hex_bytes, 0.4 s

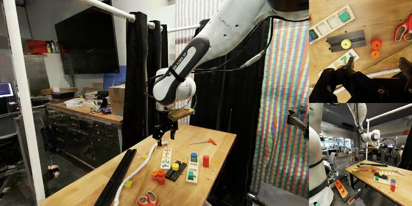R 41 348 655, 0 100 0, -73 0 -68, 81. Camera 561, -1 22 97, 100 5 0

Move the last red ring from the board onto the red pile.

7FC808800800800800000
